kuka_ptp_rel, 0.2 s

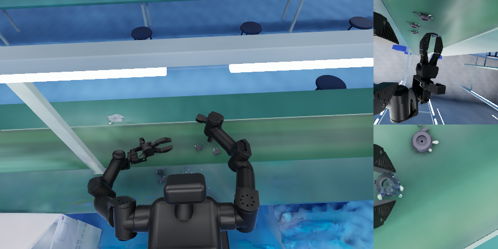R joints -68 -17 67 -52 12 62 77, 596 -193 41, 0 4 -100, 87 -49 -2, 47. L joints -39 44 -46 -64 136 64 -16, 499 85 161, 24 -97 0, 17 4 99, 65. Camera -160 -26 1324, 57 0 -82, -3 -100 -3

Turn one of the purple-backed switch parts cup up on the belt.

R: PTP_REL {A1 -0.36, A2 1.52, A3 0.99, A4 2.03, A5 0.54, A6 0.37, A7 -0.42}
R: GRIP(28.4)
L: GRIP(65.7)
